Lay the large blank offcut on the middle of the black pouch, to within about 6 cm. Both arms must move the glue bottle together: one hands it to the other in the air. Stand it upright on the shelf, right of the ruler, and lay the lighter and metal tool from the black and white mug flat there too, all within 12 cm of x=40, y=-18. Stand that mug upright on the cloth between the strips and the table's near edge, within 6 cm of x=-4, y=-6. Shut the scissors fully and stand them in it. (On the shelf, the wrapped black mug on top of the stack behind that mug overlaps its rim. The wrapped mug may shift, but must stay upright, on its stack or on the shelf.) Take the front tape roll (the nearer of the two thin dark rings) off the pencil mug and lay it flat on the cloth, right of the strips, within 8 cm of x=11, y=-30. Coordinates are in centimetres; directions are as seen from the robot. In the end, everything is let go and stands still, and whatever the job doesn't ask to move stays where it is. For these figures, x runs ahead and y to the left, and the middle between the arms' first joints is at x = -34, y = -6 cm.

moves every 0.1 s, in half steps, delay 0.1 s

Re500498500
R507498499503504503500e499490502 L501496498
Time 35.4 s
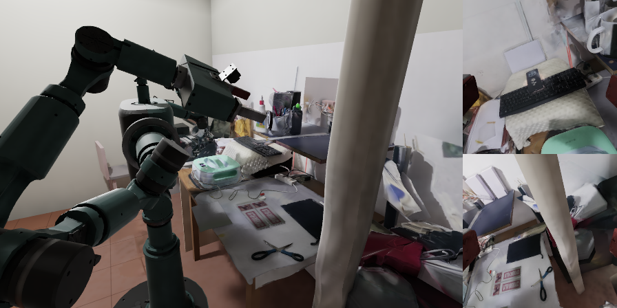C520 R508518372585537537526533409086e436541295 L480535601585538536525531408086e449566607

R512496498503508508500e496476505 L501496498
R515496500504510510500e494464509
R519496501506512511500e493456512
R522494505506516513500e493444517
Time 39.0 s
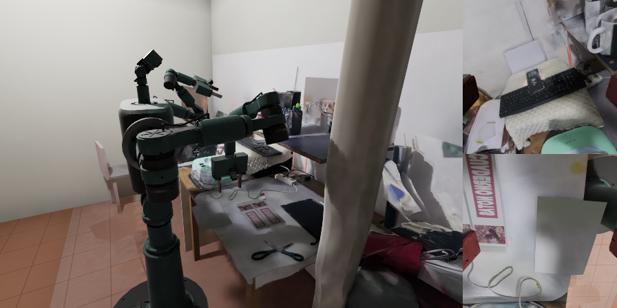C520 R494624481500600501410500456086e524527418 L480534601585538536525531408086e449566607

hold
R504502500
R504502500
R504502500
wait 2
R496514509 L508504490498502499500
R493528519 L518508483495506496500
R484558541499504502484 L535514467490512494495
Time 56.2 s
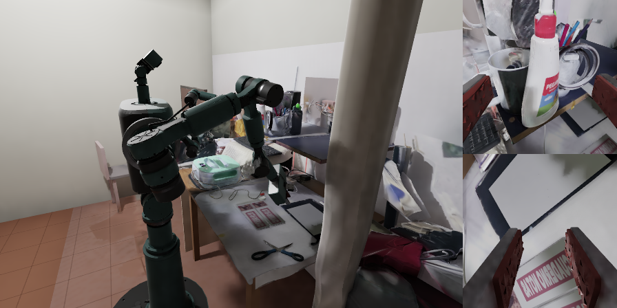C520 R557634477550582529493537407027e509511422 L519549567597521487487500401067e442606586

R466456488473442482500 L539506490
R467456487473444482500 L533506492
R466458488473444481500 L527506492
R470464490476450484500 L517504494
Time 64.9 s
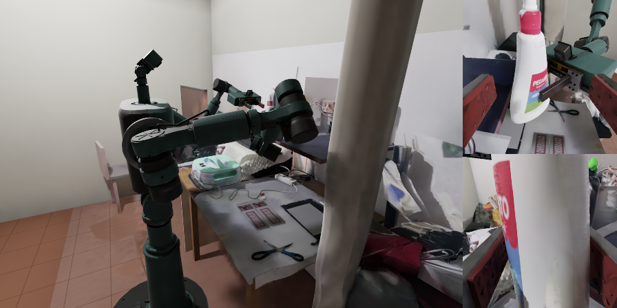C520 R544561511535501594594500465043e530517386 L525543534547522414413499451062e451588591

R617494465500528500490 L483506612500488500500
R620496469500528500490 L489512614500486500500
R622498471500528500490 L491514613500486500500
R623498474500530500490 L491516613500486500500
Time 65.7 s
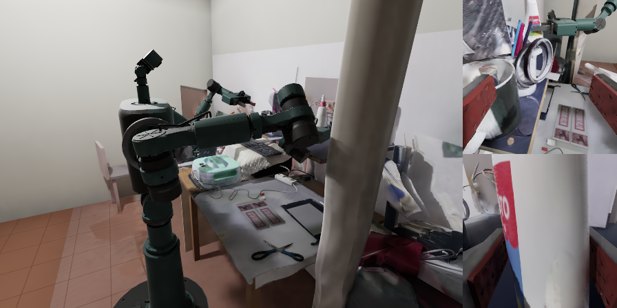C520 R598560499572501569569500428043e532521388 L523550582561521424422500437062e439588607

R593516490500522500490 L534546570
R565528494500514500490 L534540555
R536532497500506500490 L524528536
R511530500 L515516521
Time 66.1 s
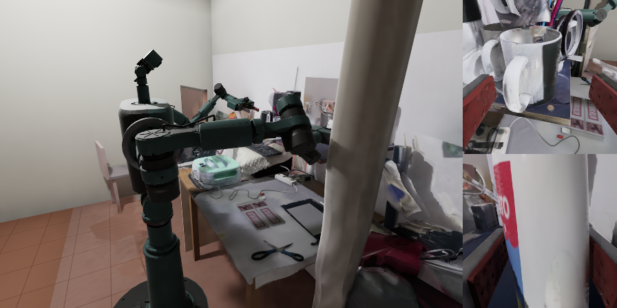C520 R614565497580501560560500420043e533527394 L530560594561522424422499437062e438584610

R502522501 L506506511
R501516498
R500508500
R500506500
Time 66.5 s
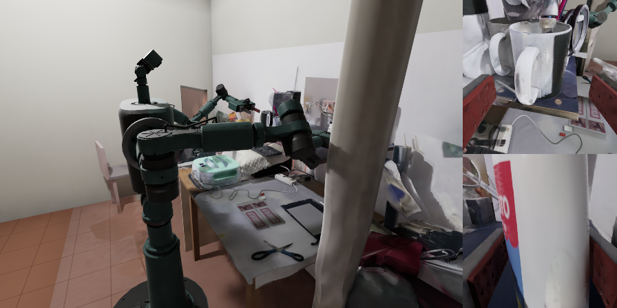C520 R614567497580500560560500420043e534529395 L531561596561521424422499437062e438583610

R500504500
hold
hold
hold
R500502500500500500525
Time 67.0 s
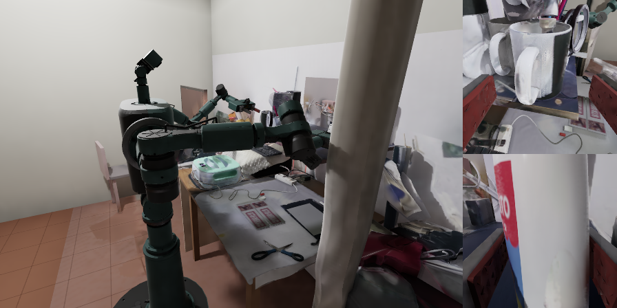C520 R614567497580500560560500420043e534529395 L531561596561521424422499437062e438583610

R500502500500500500525
R500502500500500500519
hold
hold
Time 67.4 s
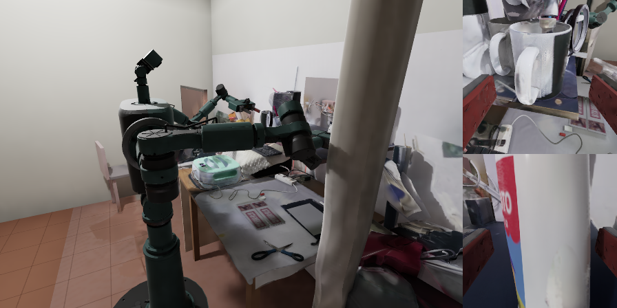C520 R614567497580500560560500420067e534529395 L531561596561521424422499437062e438583610

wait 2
R490498492 L506502490
R480496485 L513506479500498500500
R459492468 L523510469
R439486454 L532514459499498502500
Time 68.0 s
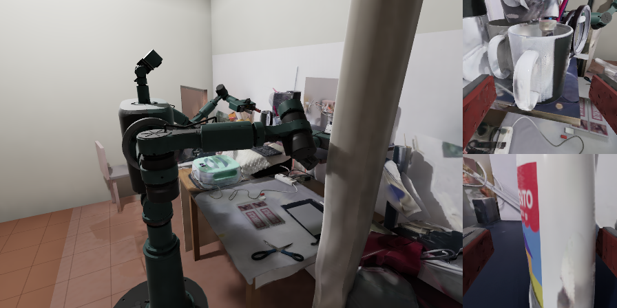C520 R608567495579500561561501421067e533526392 L533561592562521425423500436062e440585608

R438474451 L528512464
R440466452 L523510470
R458472466 L515506480
R476482479 L509504489
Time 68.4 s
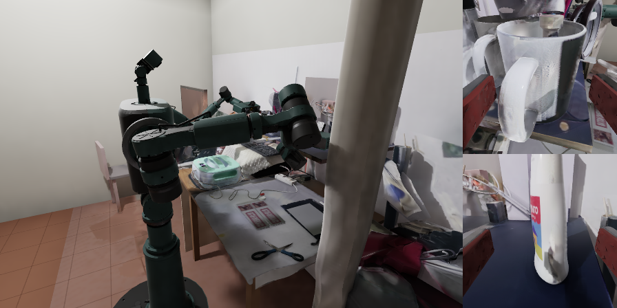C520 R596561486579499561561501421067e531518384 L538563585562522425423499436062e442586605

R489490489 L504502495500498500460
R497498497 L500500500500500500460
L500500500500500500460
L500500500500500500471
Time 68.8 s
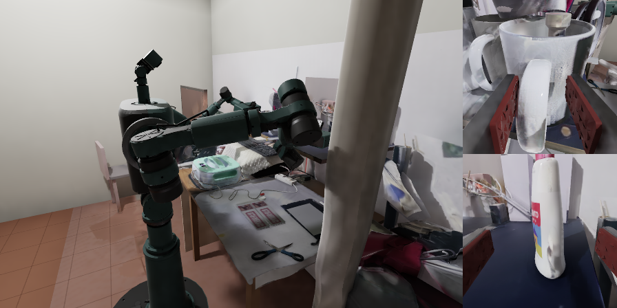C520 R594560484579499561561501421067e531516382 L539564585563522425424499435018e442587604

L498502499500500500484
L500500500500500500485
L500502500500500500485
L500500500500500500485
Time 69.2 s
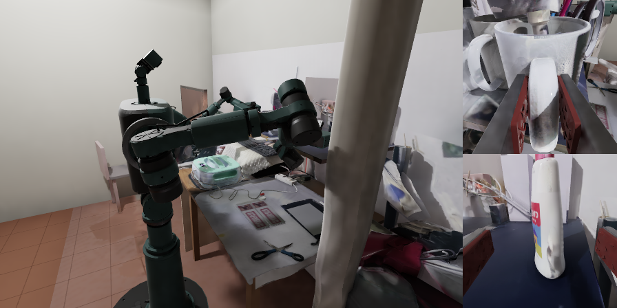C520 R594560484579499561561501421067e531516382 L539564585563522425424500436016e442587604

hold
hold
hold
hold
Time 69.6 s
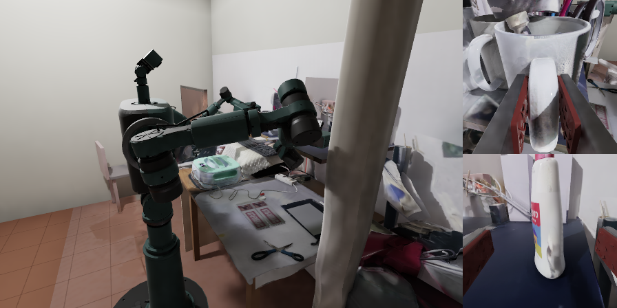C520 R594560484579500561561501421067e531516382 L539564585563522425424500436016e442587604

L497498501
L492498503
L484498508
L477496510
L472492510
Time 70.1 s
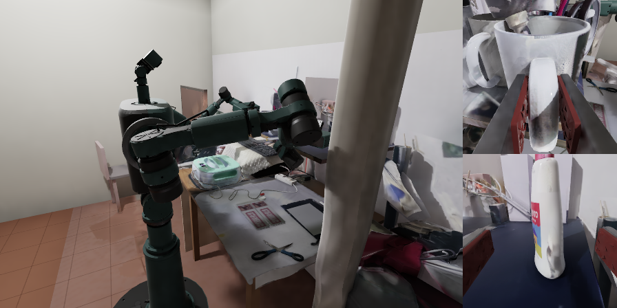C520 R594560484579500561561501421067e531516382 L536564586562522425423499436016e441588605

L470488510
L464484505
L456482497
L440486484
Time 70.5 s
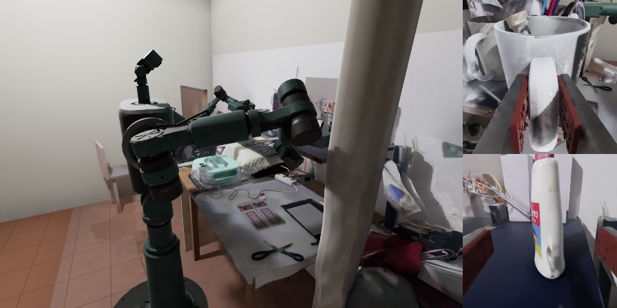C520 R594560484579499561561501421067e531516382 L528561587562522425423498436016e437592606

L425490472
L430508461
L438522451
L450546432500504500490
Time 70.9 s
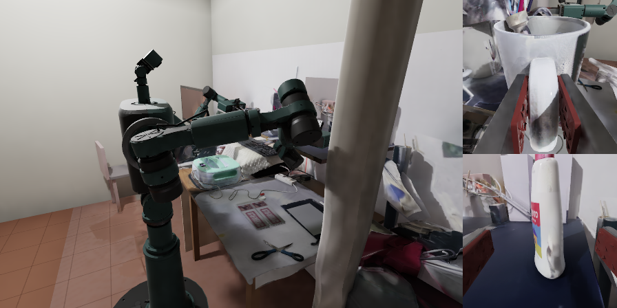C520 R594560484579499561561501421067e531516382 L512561579563523426424499435016e432602602

L463566416
L469574410500506500490
L470578408500506500490
L468578409500504500490
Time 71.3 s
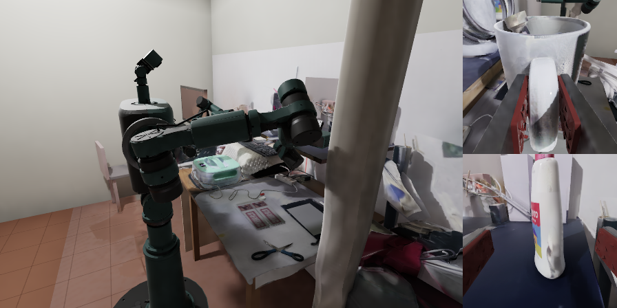C520 R594560484579499561561501421067e531516382 L505576560560523423421499438016e424617590

L468580409498504499490
L467582411497504501490
L465584415
L466586419
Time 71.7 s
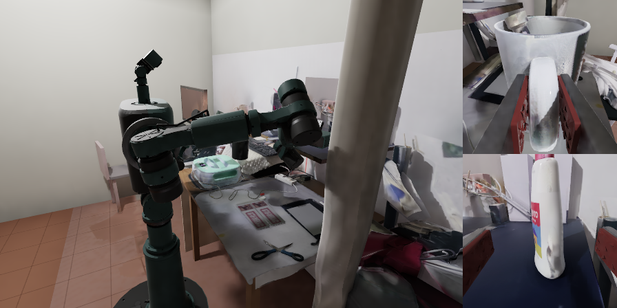C520 R594560484579499561561501421067e531516382 L498593541558523422420499440016e412630572

L464590423
L462592424
L461590422
L462590422
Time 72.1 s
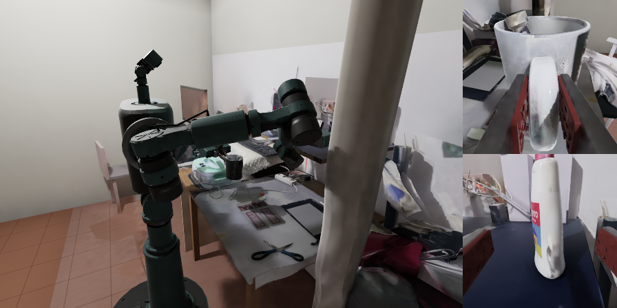C520 R594560484579499561561501421067e531516382 L490613524558523422420500441016e395637553

L462590424
L466586435
L471584443
L480578464
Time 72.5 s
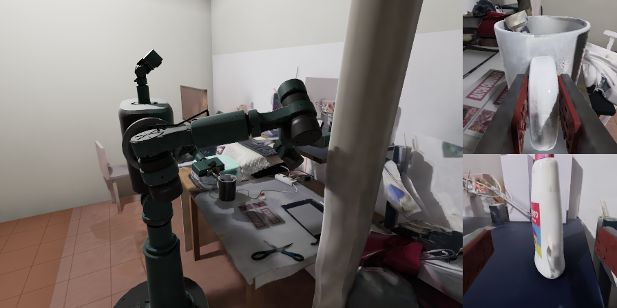C520 R594560484579499561561501421067e531516382 L483632509557523421419500441016e378637539

L489574480
L494560489
L494550493
L499534497
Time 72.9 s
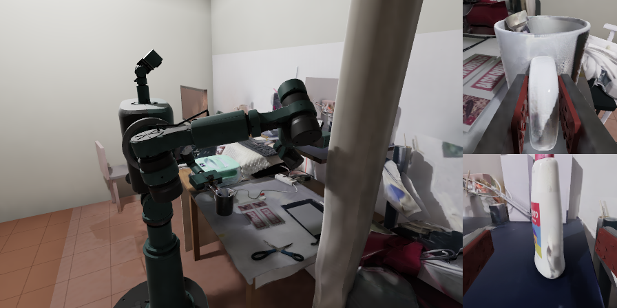C520 R594560484579499561561501421067e531516382 L481646506557522421419499441016e371636537

L501520498
L500514500
L500512500
L500508500
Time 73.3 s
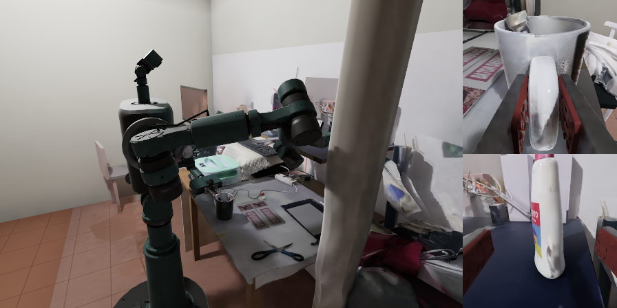C520 R594560484579500561561501421067e531516382 L480650506557523421419498441016e370636537

hold
L500500500501502498531
L500500500501502498531
L501500498500500500521
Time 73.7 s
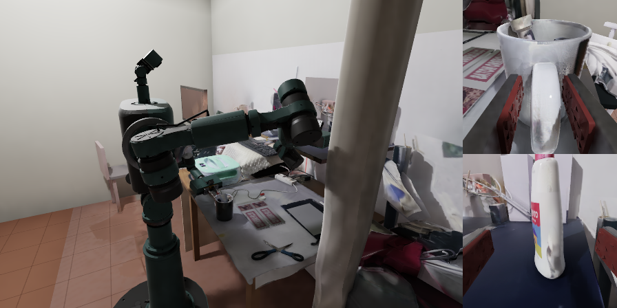C520 R594560484579500561561501421067e531516382 L481649506557522421419499441043e370636537

hold
hold
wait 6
R483502500492496499500 L494496510
R463506500481490499500 L485494520
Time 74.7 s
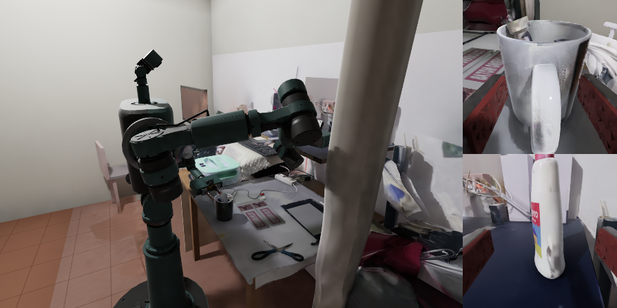C520 R593560484579501562562498421067e529514380 L481649506557521421419499441046e370636539

R425510500463480496487 L471490540
R393516498447472492487 L458484556
R380516497444468490484 L452464565
R377516496441468491488 L448446570
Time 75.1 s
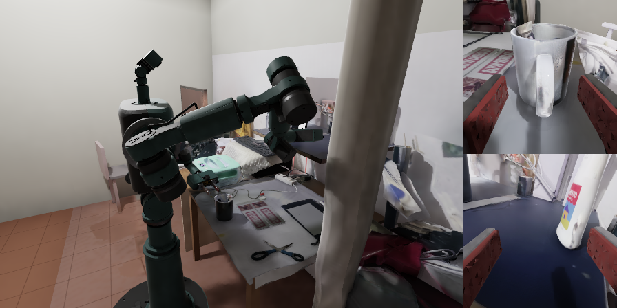C520 R572564483566521572574469441049e519501377 L473644518557521421419499441046e365636545

R380522499441466491484 L453442563
R383530502442462489487 L460444555
R391544508444456488493 L472460536
R400554513446452489500 L483478521
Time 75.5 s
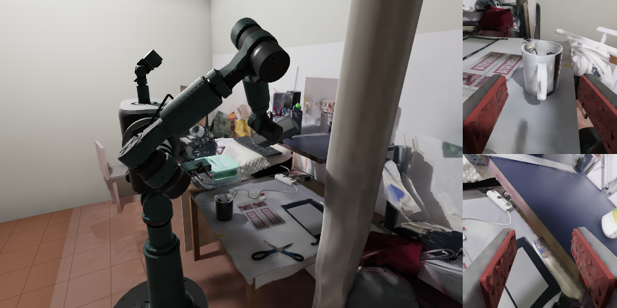C520 R546571484547550573582445485034e505487379 L464632529558521421419500441046e360635552

R409568517448448490500 L494490510
R415578524450444491500
R417584525452442491500
R417584523454440492500
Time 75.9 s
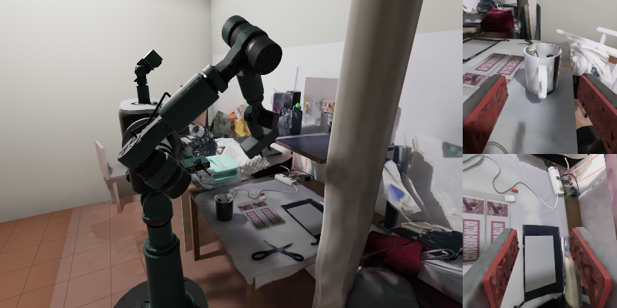C520 R527588488523575562571443541033e503487389 L463631531558522421419499441046e359635554

R417586523451442493500
R419586525452442491500
R417588523452440491500
R419588519454440492500
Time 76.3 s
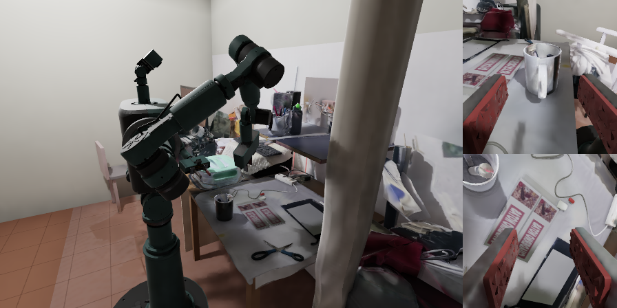C520 R510607493505593537538464585033e505495408 L463631531557522421419499441046e359635554

R424594512459438490500
R429600506462436487500e464566611
R439594501468442487500e460560594
R450586497477448488500
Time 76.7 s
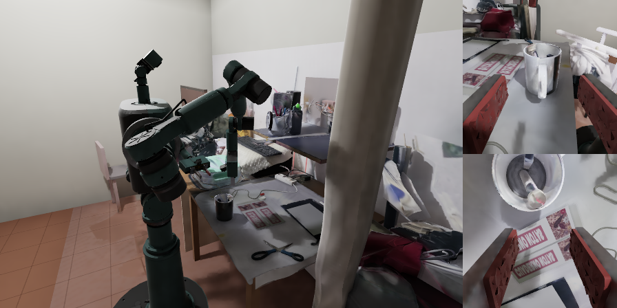C520 R494627495503599511491490599033e501508429 L463631531557522421419499441046e359635554

R465558497483464493500
R477534497491478496500
R489516500496490499500
R497504501
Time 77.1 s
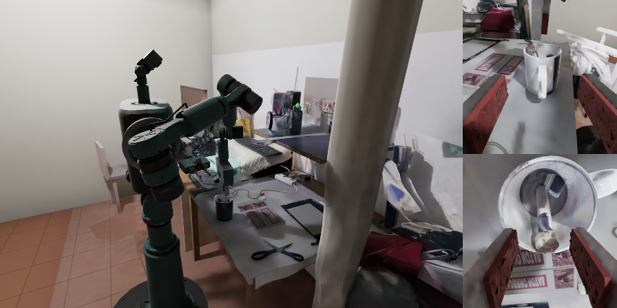C520 R489636494505600504472498596033e497515438 L463631531557522421419499441046e359635554

hold
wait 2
R500504500
R500510500
R499522502498500499500
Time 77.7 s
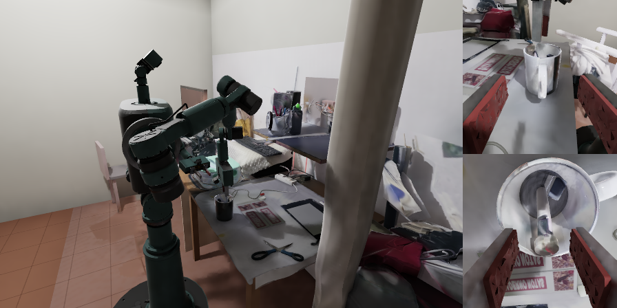C520 R489637494505600503472498596033e497517439 L463631531557522421419499441046e359635554

R499532504
R499538502
R502540501497500501500
R502538501
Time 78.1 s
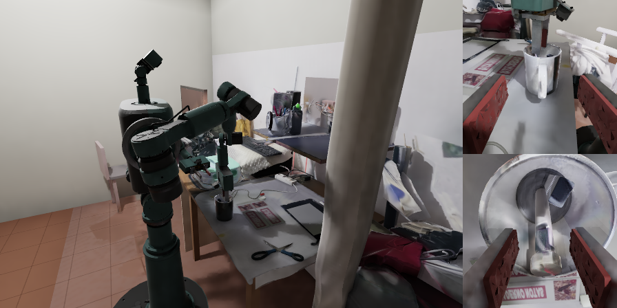C520 R490645495505600502472500596033e497522441 L463631531557522421419499441046e359635554

R502538501
R500534500
R500528500
R500520500
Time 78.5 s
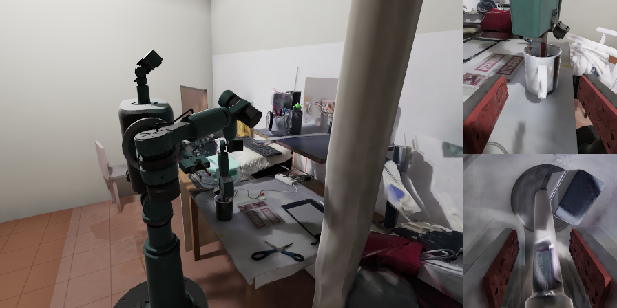C520 R490652495505600501471500596033e497527443 L463631531557522421419499441046e359635554

R500512500
R500504500500500500468
R500500500500500500468
R500500500500500500482
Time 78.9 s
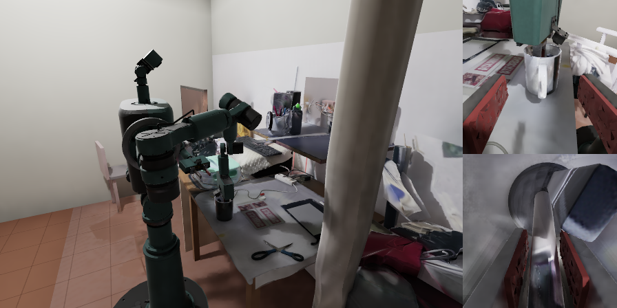C520 R490654495505600501471500596019e498528444 L463631531557522421419499441046e359635554

R500500500500500500482
R500500500500500500482
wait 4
R500486500
R500470500
R502438501
R502412501
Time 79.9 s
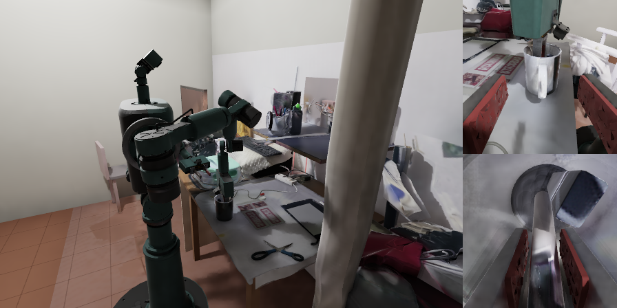C520 R490647494506600501471501596019e497523442 L463631531557522421419499441046e359635554

R501400503
R502396501
R514404502510518497490
R526414504517536496490
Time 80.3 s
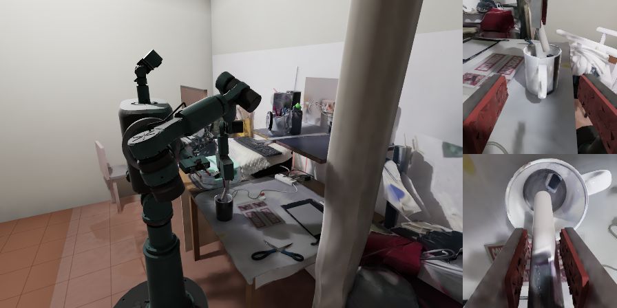C520 R490625495506600504477498597019e494509434 L463631531557522421419499441046e359635554

R541422506525552493490
R549428507532564491490
R551430508533566494490
R553430506533566494490
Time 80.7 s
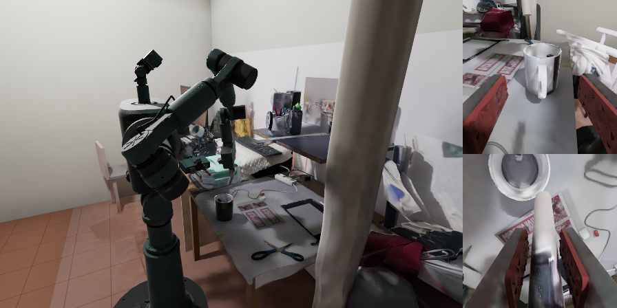C520 R500610497516597520522477595019e488495425 L463631531557522421419499441046e359635554

R556430505536564497490e441448465
R558430506539564499490e443456466
R562430506542562502490
R562430506545558507490
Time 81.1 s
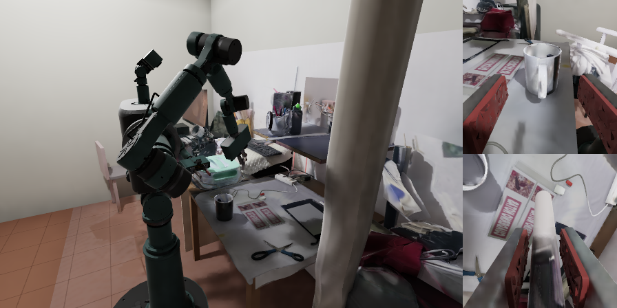C520 R513595498530588536562453563019e478485417 L463631531557522421419499441046e359635554

R564430507548556509490
R564432507550554509490
R567432505551554512490
R567432505552554510490
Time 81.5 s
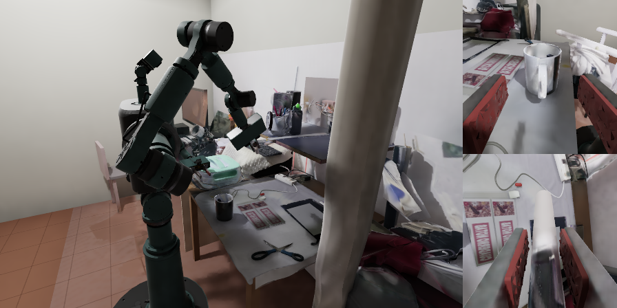C520 R527580500542574552584446510019e474480411 L463631531557522421419499441046e359635554

R572440510551550512490
R577448512549548513490
R586464517544542514490
R596474524542536515490
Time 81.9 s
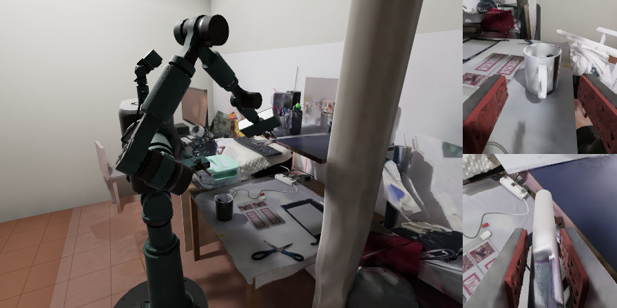C520 R544568503557558559582460460019e477481410 L463631531557522421419499441046e359635554

R609494529540530518490
R618506535538526518490
R618514535536524517490
R615516536536522517490e607570502
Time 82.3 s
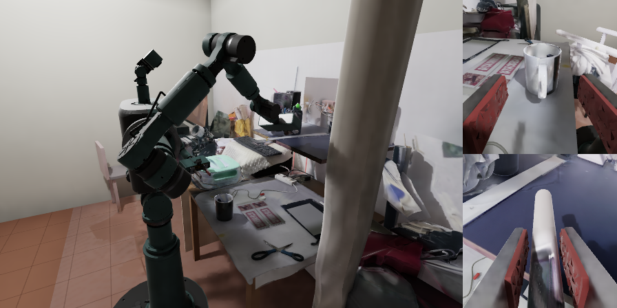C520 R569568510563548561575486435019e494491413 L463631531557522421419499441046e359635554

R585528530523514512490e584566506
R557542525512508507490
R536546523505504504490
R522548520
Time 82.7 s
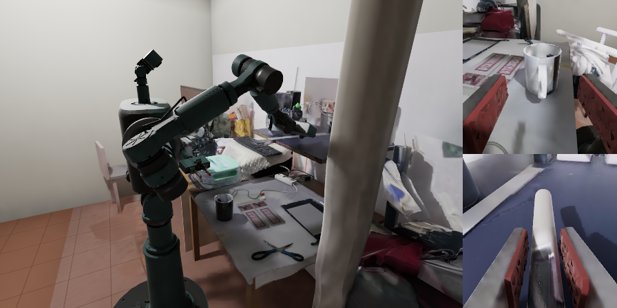C520 R584575515565544562569500428020e508502415 L463631531557522421419499441046e359635554

R511534511
R503520503
R500510500
R500506500
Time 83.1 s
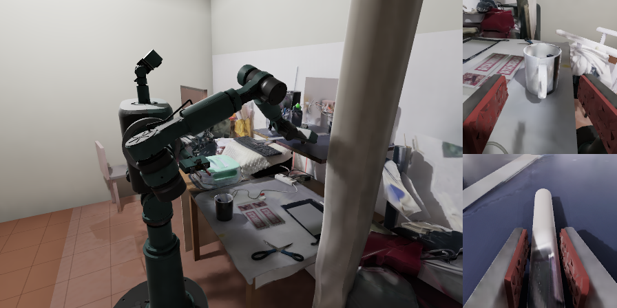C520 R586579517565544562569500428020e511507417 L463631531557522421419499441046e359635554

R500502500500500500514
R500502500500500500512
R500502500500500500506
hold
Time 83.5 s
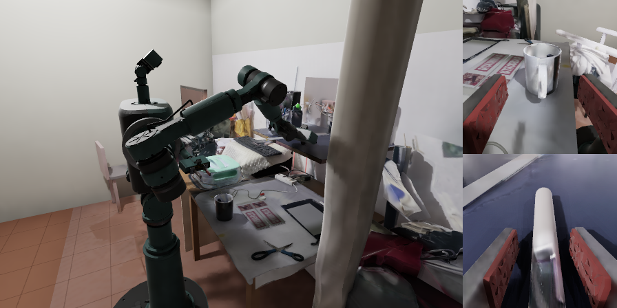C520 R586580517565544562569500428032e511507417 L463631531557522421419499441046e359635554

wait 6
R495486496
R490474492
R470456484505502504500
R449442477508506507500
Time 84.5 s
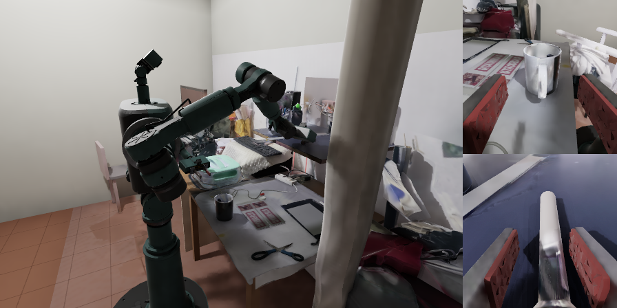C520 R581576515564545563569502428032e508502415 L463631531557522421419499441046e359635554

R420456474519514518500
R395478471530522527500
R383490470532524532493
R378494470533524535493
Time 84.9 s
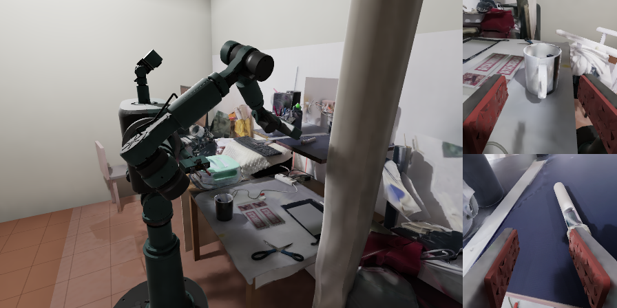C520 R560570509564545562555529422028e498491410 L463631531557522421419499441046e359635554

R385508471524522536493
R390524473515520536495
R399546477501516541500
R407564480488510545500
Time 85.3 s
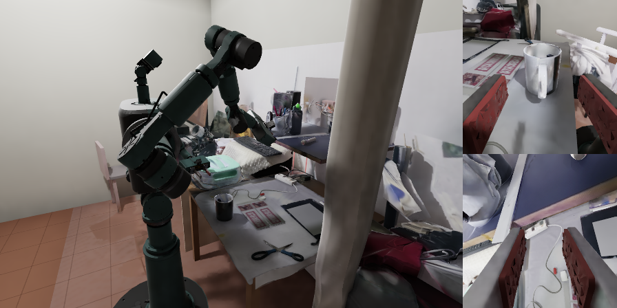C520 R536575503558557557529551419023e489485408 L463631531557522421419499441046e359635554

R419576480478504543500e433488533
R454550490483500526500e459498527
R467540495488504523500
R463546491486500524500
